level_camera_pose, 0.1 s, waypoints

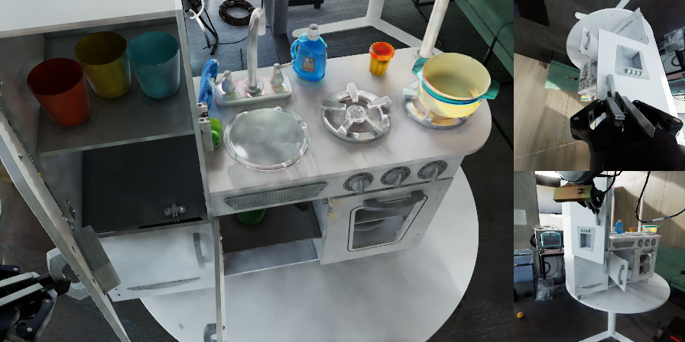R -254 593 263, 52 60 61, -76 0 65, 14. Camera 1200, 0 81 59, 100 1 0
R437648316552560561424500565014

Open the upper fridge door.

R423648313555566551432500574000
